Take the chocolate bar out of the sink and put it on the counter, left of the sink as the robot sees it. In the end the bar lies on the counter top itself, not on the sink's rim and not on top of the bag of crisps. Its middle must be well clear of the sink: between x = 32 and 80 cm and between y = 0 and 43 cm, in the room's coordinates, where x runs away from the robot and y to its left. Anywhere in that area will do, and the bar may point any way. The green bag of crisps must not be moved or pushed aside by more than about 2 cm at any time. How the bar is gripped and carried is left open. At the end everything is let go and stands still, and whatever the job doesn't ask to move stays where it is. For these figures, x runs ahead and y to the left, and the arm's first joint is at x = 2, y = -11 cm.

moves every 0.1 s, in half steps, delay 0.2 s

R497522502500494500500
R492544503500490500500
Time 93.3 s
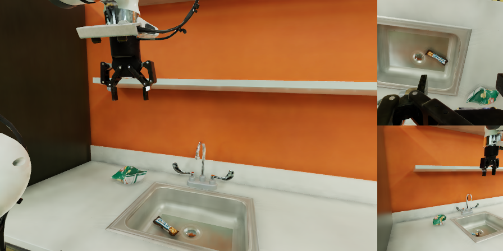C509 R460508381506600507401505514088e420448261

R492570509500482500500
R493588513498478501500
R494586515498476501500
R500588520500476500500
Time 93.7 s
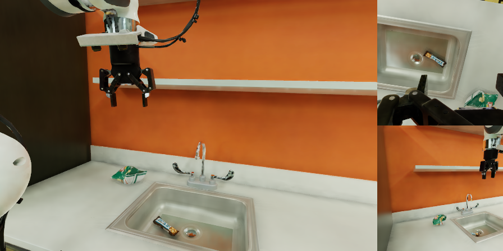C509 R458516381505600506400505508088e421448262

R504588525500474500500
R508592527500472500500
R509568521499478498500
R511568524499478498500
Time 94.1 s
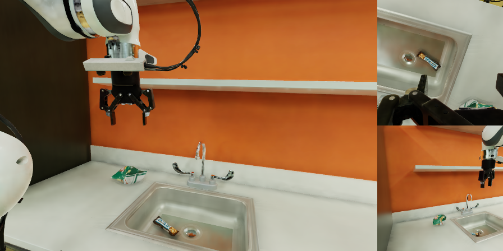C509 R458529384504600506400504496088e423447265

R515570529500478497500
R517582535502474499500
R515566526500480500500
R516568528499480498500
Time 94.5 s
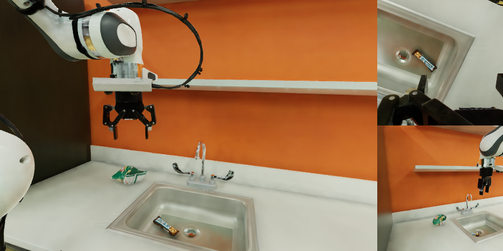C509 R459540388503600506401504486088e425444272

R518570534499478498500
R521580540499474498500
R517564532499480498500
R521568534499478498500
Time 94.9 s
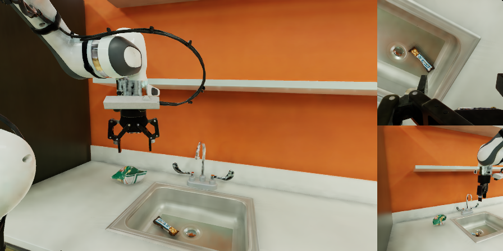C509 R460551392502600505403503477088e428442280

R523570540499476498500
R527578545499474498500
R522560538499480498500
R523562543498480501500
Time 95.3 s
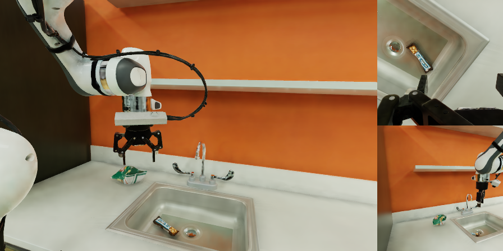C509 R463562396502600504406504466088e431441291

R525564549498478501500
R527574555500476503500
R524558547498482501500
R525564549498482501500
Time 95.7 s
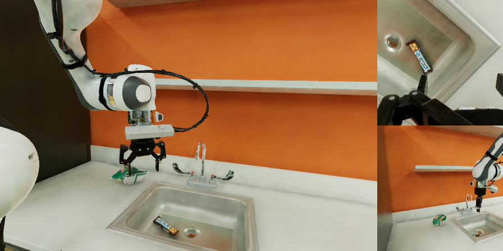C509 R465572400502600503410503457088e433441303

R529568554500480500500
R531576557500476500500
R527560548500482500500
R529564548500482500500
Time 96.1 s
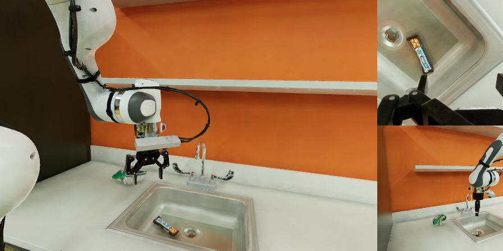C509 R468580404501600503414502450088e434443315

R530568552500480500500
R534574557500476500500
R528560549500480500500
R529566551500480500500
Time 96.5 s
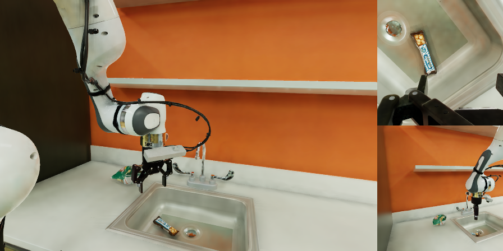C509 R471591410501600501420501440088e435448329

R532570551500480500500
R534574554501478502500
R531562547501482502500
R529558544501484502500
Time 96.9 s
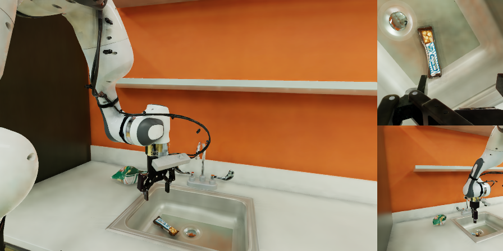C509 R475601415501600500426501432088e437454340

R523548540501486502500
R518542537503488500500
R516534533504490502500
R515528529504490502500
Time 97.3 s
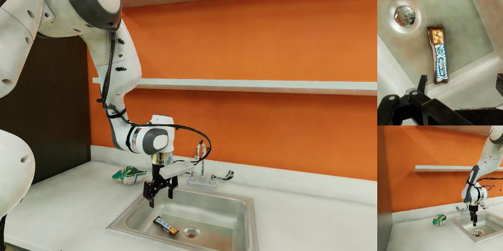C509 R478609418501600499431500427088e440460347

R513518523504494502500
R512514521504494502500
R510514520504494502500
R509516521504494502500
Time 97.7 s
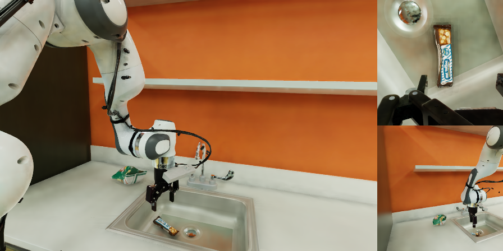C509 R479613420501600498434499425088e442463351

R510518520504494502500
R510516520
R509512518
R508506517
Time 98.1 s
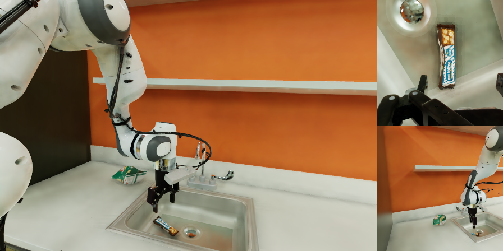C509 R480615421501600498436499423088e442464352

R504502515
R504498515
R503498513
R503498510
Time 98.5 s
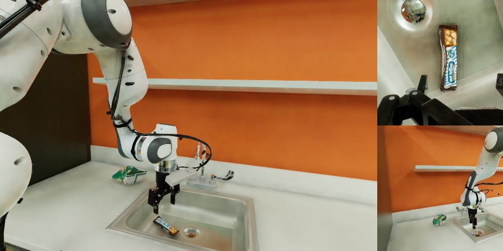C509 R480616422501600498436499423088e443466353

R502500506
hold
hold
hold
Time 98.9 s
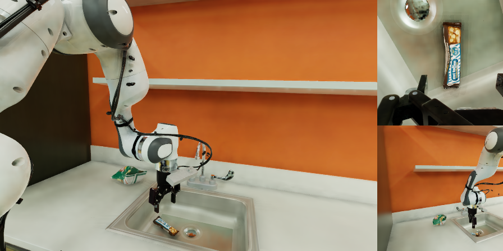C509 R481616423500600500437500423088e444466353

hold
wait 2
R506520501499500498478
R508542501499500498478
R510570503499500498480
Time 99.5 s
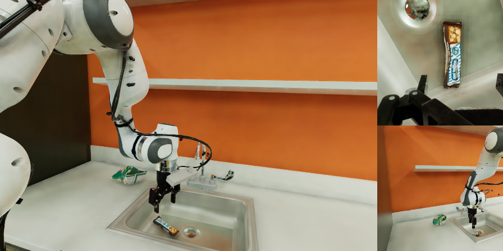C509 R480617423500600500437500423085e444467354

R510592503500500500491
R508586504
R506578505
R505566506
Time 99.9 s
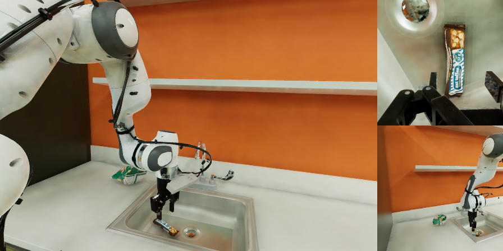C509 R481627423500600500437500423066e446472358

R503550508
R503540508
R503524508
R502512506
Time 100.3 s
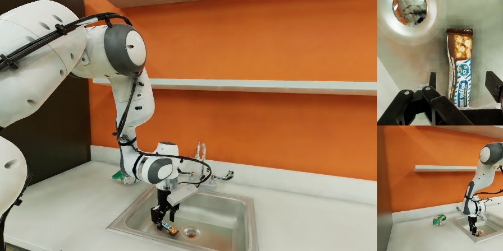C509 R482635423500600500437500423066e448478362

R501504504
hold
R501498502500500500460
R500498500500500500460
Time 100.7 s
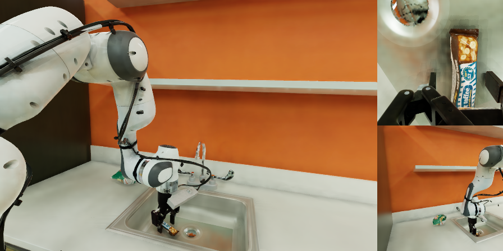C509 R482638423500600500437500423066e449481363

R500498500500500500460
R500498500498500501460
R500498500498500501460
R499500498498500501466
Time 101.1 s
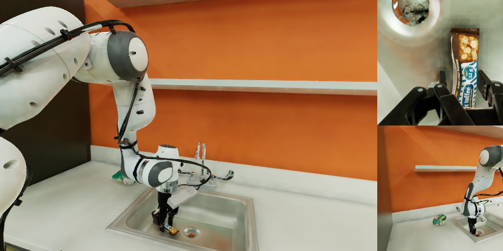C509 R482638424500600500437500423034e449481363

R499500498498500501476
R498500497498500501477
R498500497498500501477
R498500497498500501477
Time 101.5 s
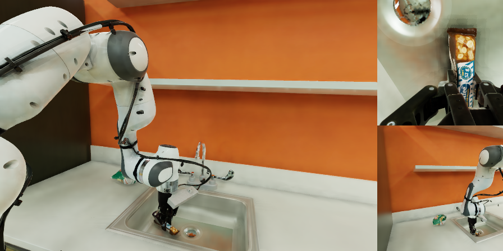C509 R482637424500600500437500423023e449481363

hold
hold
hold
hold
R498480497
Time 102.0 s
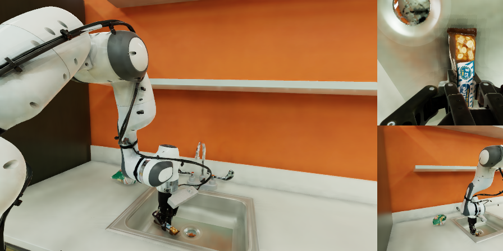C509 R482637424500600500436500423023e449480363

R496462495
R486428485
R479398476
R468374462
R455364449
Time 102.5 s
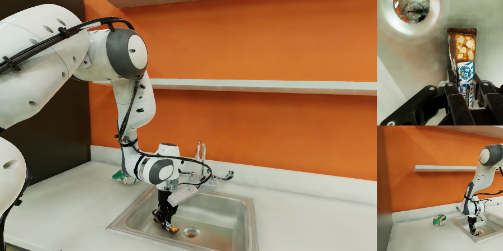C509 R481635424499600500436499423023e449478362

R447362438
R443366433
R441370430498502494490
R439374431498502494490
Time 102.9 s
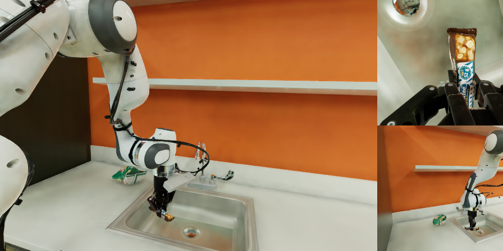C509 R475616420498600500438499422023e444464351

R457406445501504494490
R473438458501504494490
R490466470501504494490
R498484478499504496490
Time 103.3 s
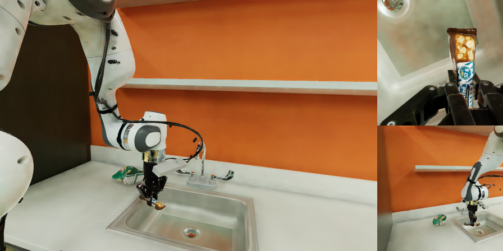C509 R468604414498600500438499421022e438455341

R502490486
R503490490
R502488493
R499488496
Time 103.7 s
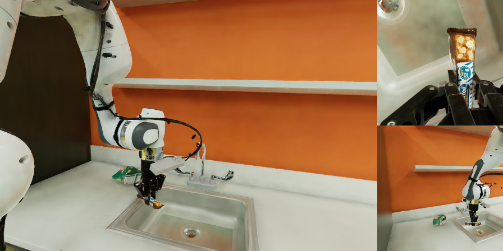C509 R467602412499600499438498422022e437452338

R499492498
R499496498
hold
hold
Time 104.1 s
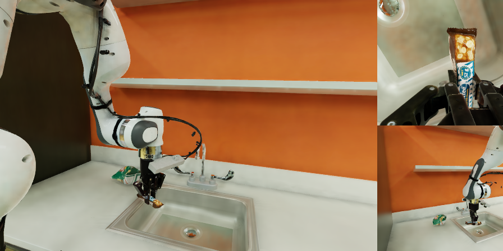C509 R467600411500600499437499423022e437451337

R502502503
R502502503
R502502503
R502502503
R502502503
R502502503
R502502503
R479498509
R455492514
R429488522
R408486525
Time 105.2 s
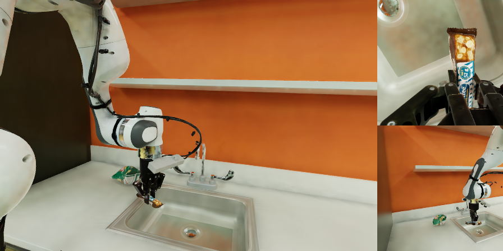C509 R467600411500600499437499423022e436451336

R404484523
R405486521
R405488518
R417490514
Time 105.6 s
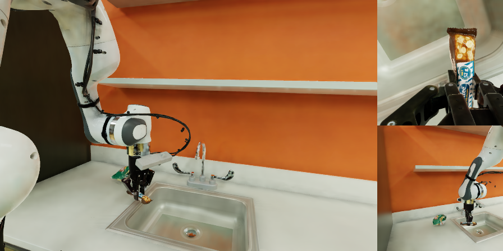C509 R454599415501600500437500422022e433451336

R414494513
R411496516
R419496517
R415502520
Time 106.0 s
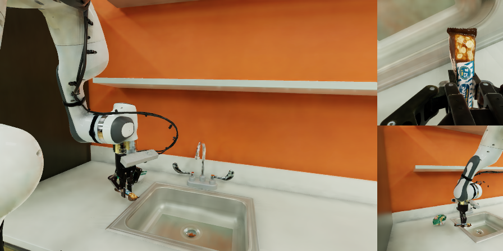C509 R440598418501600500437501422022e429451336

R414510523
R420514521
R430528521
R443536518
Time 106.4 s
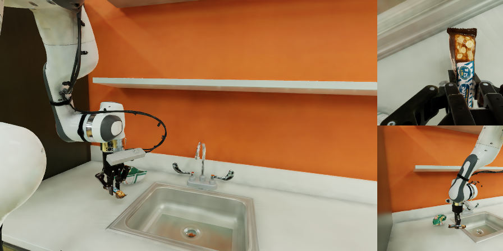C509 R427598421500600501437501422022e425451337

R456540519
R465538520
R475530517
R481530515
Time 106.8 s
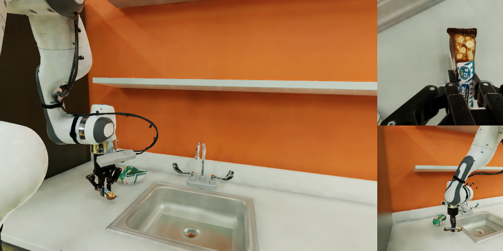C509 R420601422500600500437500422022e423453340

R485528514
R487530513
R487530513
R487528510
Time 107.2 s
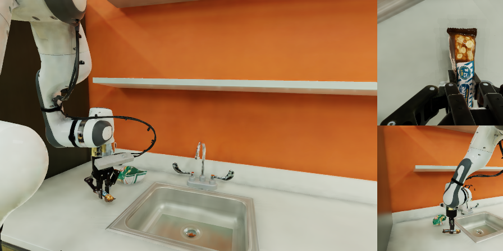C509 R419604422500600500437500422022e422454342

R487526510
R489526509
R490522510
R490518510
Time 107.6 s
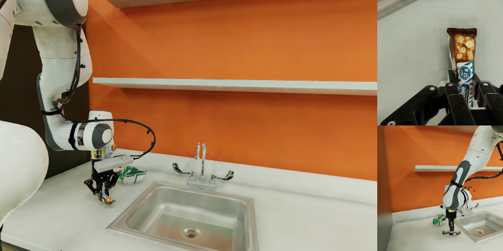C509 R418606423500600500437500422022e422456344

R490514510
R490512510
R489510509
R492510506
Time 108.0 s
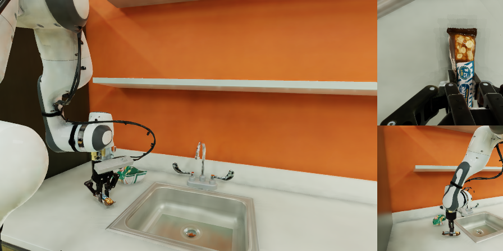C509 R418608423500600500437500422022e422457345

R495508504
R500504503
hold
hold
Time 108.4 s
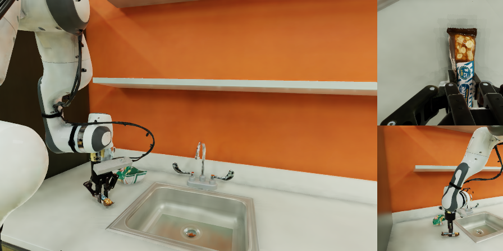C509 R417609424500600499437500422022e421458347

hold
hold
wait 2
R500498497500500500529
R499498498500500500529
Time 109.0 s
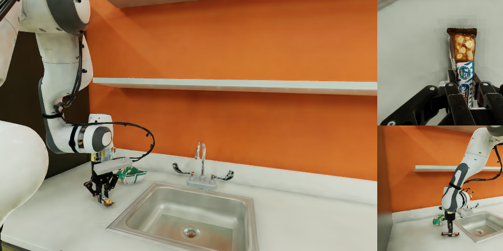C509 R417609424500600499437500423022e421458347

R499498498500500500529
R499498498500500500521
R499498498500500500512
hold
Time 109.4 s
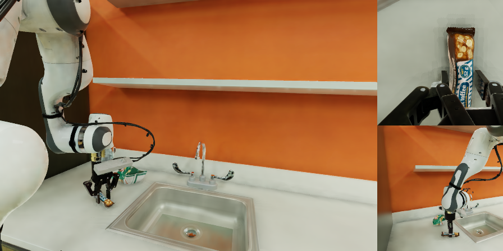C509 R417609424500600499437500423043e421458347

hold
hold
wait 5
R500480497500500500537
R500462497500500500537
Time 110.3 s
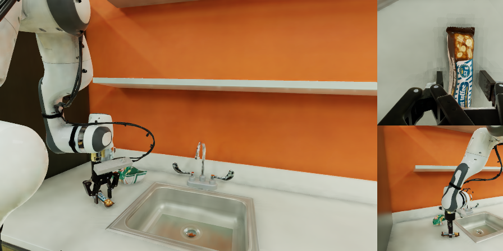C509 R417609424500600500437500423051e421458347

R501428494500500500535
R503398490497500500525
R502390486497500500516
R505394484497498500506
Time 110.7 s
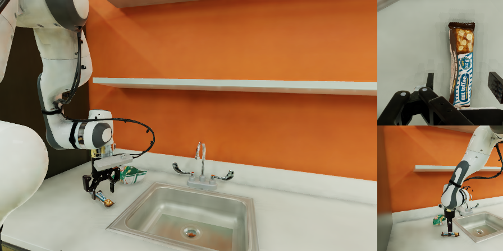C509 R416602426500600501436500423081e422455342

R505404481
R507416480
R508444481
R508470484
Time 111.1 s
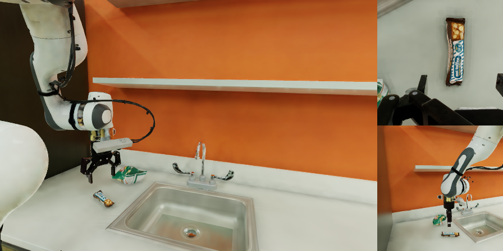C509 R416588426499600501437500423087e423449334

R508492484
R506504485
R506506488
R505504491
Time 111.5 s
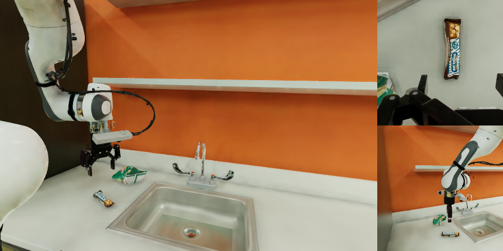C509 R416582425499600501437500422087e424447329

R505502494
R505502496
hold
hold
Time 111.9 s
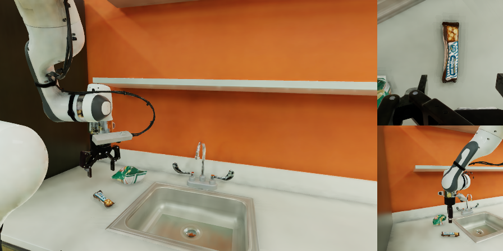C509 R417583424500600500437500422087e424447329

hold
hold
hold
hold
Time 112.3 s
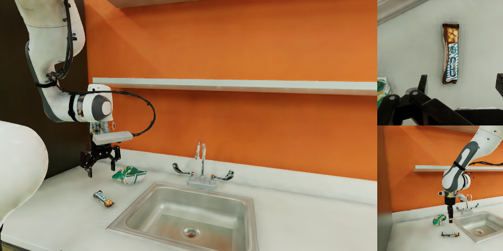C509 R417583424500600500437500422087e424447329

hold
hold
hold
hold
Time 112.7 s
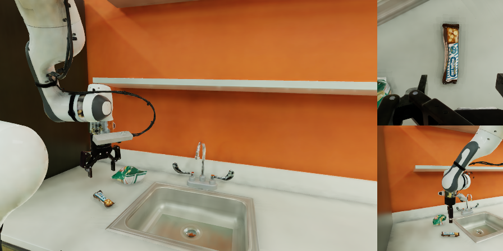C509 R417583424500600500437500422087e424447329

hold
hold
hold
hold
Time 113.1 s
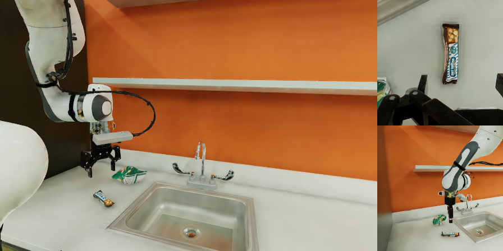C509 R417583424500600500437500422087e424447329

hold
hold
hold
hold
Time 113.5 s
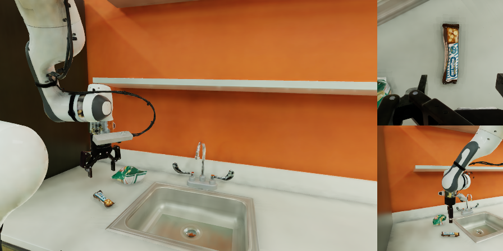C509 R417583424500600500437500422087e424447329

done
